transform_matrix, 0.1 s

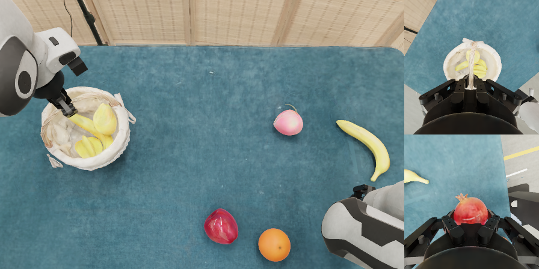R 347 -382 69, 0 0 -100, -98 22 0, 76. L 533 305 218, 0 0 -100, -71 -70 0, 8. Camera 249 -17 846, 36 2 -93, 7 -100 1
right matrix: -0.219 -0.976 0.002 0.347 -0.976 0.219 -0.001 -0.382 0.000 -0.003 -1.000 0.069; gripper: 0.076
left matrix: 0.704 -0.710 -0.003 0.533 -0.710 -0.704 0.000 0.305 -0.002 0.002 -1.000 0.218; gripper: 0.008

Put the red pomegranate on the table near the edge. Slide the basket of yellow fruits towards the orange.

right matrix: -0.220 -0.976 -0.004 0.343 -0.976 0.220 -0.002 -0.373 0.003 0.004 -1.000 0.097; gripper: 0.036
left matrix: 0.722 -0.692 -0.003 0.534 -0.692 -0.722 -0.001 0.303 -0.002 0.003 -1.000 0.227; gripper: 0.000
